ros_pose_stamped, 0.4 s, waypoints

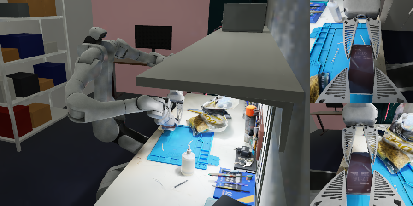R 137 -89 87, 14 79 -60, 99 -17 0, 75. L 149 -35 89, -9 -53 -85, -99 17 0, 73. Base. Camera 220 -1440 709, -12 93 -34, 99 12 0
right_pose: {position: {x: 0.1375, y: -0.0889, z: 0.0867}, orientation: {x: -0.684, y: -0.577, z: -0.341, w: 0.287}}
right_gripper: {position: 0.0753}
left_pose: {position: {x: 0.1485, y: -0.0348, z: 0.0885}, orientation: {x: 0.619, y: -0.734, z: 0.179, w: 0.213}}
left_gripper: {position: 0.0733}
base: {forward: 0.0000, left: 0.0000, turn_left: 0.000}

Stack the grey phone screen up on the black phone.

right_pose: {position: {x: 0.1370, y: -0.0885, z: 0.0873}, orientation: {x: -0.686, y: -0.575, z: -0.338, w: 0.291}}
right_gripper: {position: 0.0932}
left_pose: {position: {x: 0.1485, y: -0.0348, z: 0.0886}, orientation: {x: 0.620, y: -0.734, z: 0.179, w: 0.211}}
left_gripper: {position: 0.0322}
base: {forward: -0.0002, left: 0.0000, turn_left: 0.000}
